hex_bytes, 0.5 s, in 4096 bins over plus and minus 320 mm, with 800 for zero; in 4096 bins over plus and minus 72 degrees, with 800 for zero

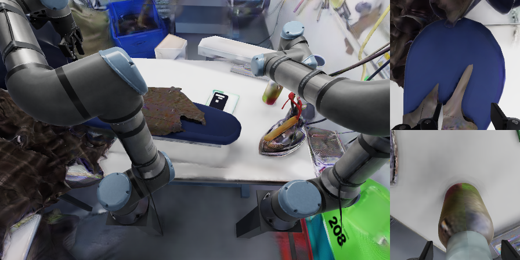R 415 792 756, 19 97 15, -63 0 77, 79. L -461 614 701, -1 99 -14, 3 14 99, 59. Camera 953, 1 86 51, 100 -1 0

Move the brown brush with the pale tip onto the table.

7CB80371080080080017280080080080080080051C
